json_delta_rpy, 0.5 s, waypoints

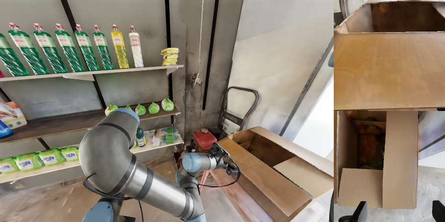R 265 -640 517, 22 1 -98, 45 -89 10, 87. L 303 -314 238, 39 -81 -42, -90 -44 1, 87. Camera -101 -26 761, 89 14 -43, 12 -99 -7

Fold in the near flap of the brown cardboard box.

{"right": {"position": {"x": -0.1, "y": 0.0, "z": 0.2}, "rotation": {"roll": -0.1, "pitch": 0.0, "yaw": 0.0}, "grip": 1.00}, "left": {"position": {"x": 5.8, "y": -16.1, "z": 76.0}, "rotation": {"roll": -0.1, "pitch": 0.0, "yaw": -0.1}, "grip": 1.00}}
